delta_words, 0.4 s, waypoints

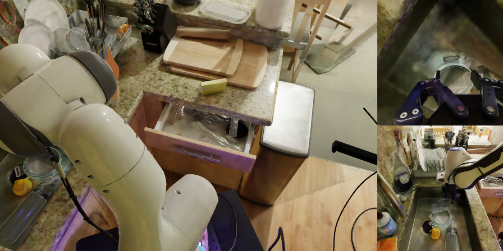R -513 850 584, -2 100 -4, 39 -3 -92, 64. Camera 1003, 1 80 61, 100 -1 0

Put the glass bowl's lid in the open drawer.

R left 12 down 30 near 17 tipaway 2 ccw 7 tipright 1 close 1
